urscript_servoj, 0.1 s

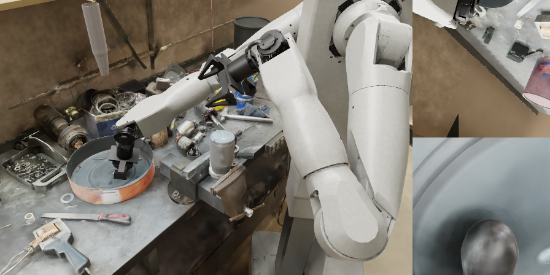R joints -59 9 75 28 36 -33 64, 728 103 27, 23 -18 -96, 96 17 20, 21. L joints 11 57 -11 -154 -60 -4 91, 404 210 431, 79 -3 -61, -30 84 -44, 89. Camera 322 976 833, 9 -80 -59, -99 -11 0
servoj([-1.0223, 0.1602, 1.3023, 0.4870, 0.6362, -0.5691, 1.1142]) # right
rq_move(196) # right
servoj([0.1977, 0.9883, -0.1910, -2.6879, -1.0485, -0.0777, 1.5821]) # left
rq_move(3) # left

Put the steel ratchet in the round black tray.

servoj([-1.0203, 0.1628, 1.2947, 0.4792, 0.6315, -0.5643, 1.1062]) # right
rq_move(255) # right
